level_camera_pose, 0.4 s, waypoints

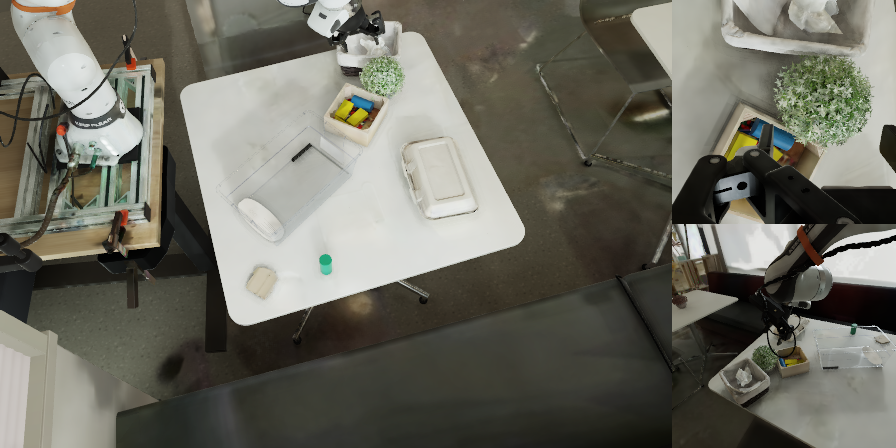R 48 996 1015, 27 94 21, 96 -27 1, 78. Camera 1200, -2 89 45, 100 2 0
R512749504527594521596473501078

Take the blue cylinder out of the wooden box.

R511755496523594525596481482078
